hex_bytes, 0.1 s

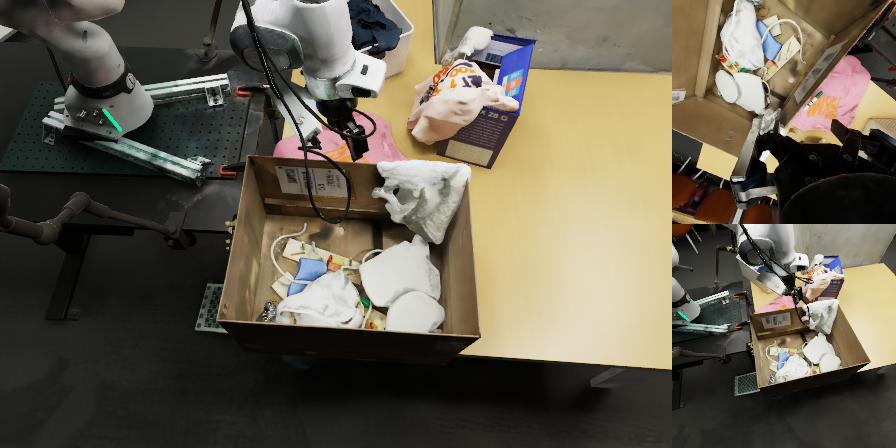R 18 725 554, 14 99 0, -48 7 87, 89. Camera 1046, 0 89 46, 100 0 0

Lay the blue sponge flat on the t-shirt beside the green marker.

8A47A67F07E07FE756000
